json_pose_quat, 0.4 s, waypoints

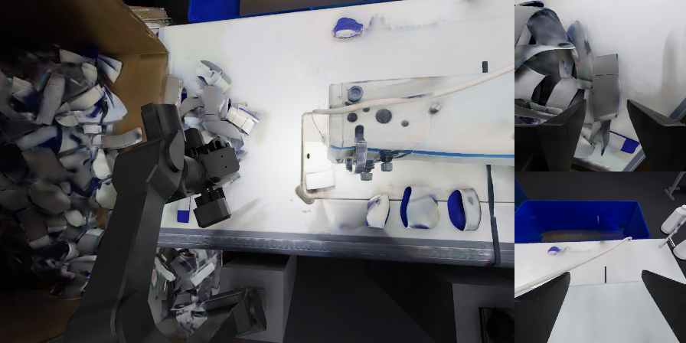R 357 -230 311, 78 1 -63, 0 -100 -2, 86. L 258 316 44, 6 2 -100, -92 -39 -6, 49. Camera 188 111 588, 16 19 -97, 3 -98 -18
{"right": {"position": [0.357, -0.230, 0.311], "rotation": [0.008, -0.902, 0.004, -0.432], "gripper": 0.086}, "left": {"position": [0.258, 0.316, 0.044], "rotation": [0.026, -0.834, 0.551, -0.018], "gripper": 0.049}}

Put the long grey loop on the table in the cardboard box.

{"left": {"position": [0.259, 0.317, 0.024], "rotation": [0.025, -0.832, 0.554, -0.016], "gripper": 0.043}}
